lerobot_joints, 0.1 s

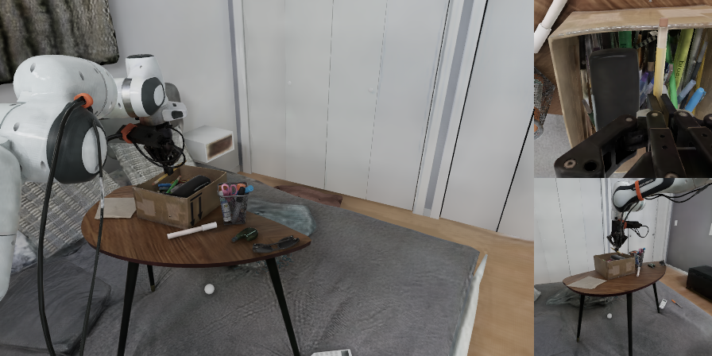R joints 12 33 9 -74 -8 114 25, 722 237 156, 18 2 -98, 3 100 3, 7. Camera -92 -462 584, 83 38 -40, 41 -91 -1
{"j1.pos": 12.1, "j2.pos": 32.6, "j3.pos": 9.2, "j4.pos": -73.6, "j5.pos": -7.8, "j6.pos": 114.5, "j7.pos": 24.9, "grip.pos": 8}

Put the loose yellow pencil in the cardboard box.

{"j1.pos": 14.9, "j2.pos": 43.3, "j3.pos": 8.3, "j4.pos": -57.8, "j5.pos": -10.3, "j6.pos": 109.9, "j7.pos": 24.8, "grip.pos": 0}
